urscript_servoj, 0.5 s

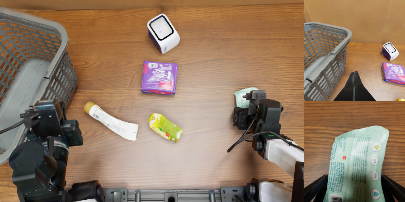R joints -5 80 16 13 -2 -4, 293 -272 25, 65 -3 -76, 0 -100 4, 73. L joints 8 26 52 -44 3 1, 209 271 343, 95 9 -31, 9 -100 -1, 0. Camera 19 47 907, 34 2 -94, -1 -100 -3
servoj([-0.0880, 1.3909, 0.2729, 0.2284, -0.0283, -0.0657]) # right
rq_move(70) # right
servoj([0.1376, 0.4585, 0.9086, -0.7724, 0.0441, 0.0216]) # left
rq_move(255) # left

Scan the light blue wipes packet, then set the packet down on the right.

servoj([-0.0949, 1.3902, 0.2345, 0.2603, -0.0679, -0.0631]) # right
rq_move(0) # right
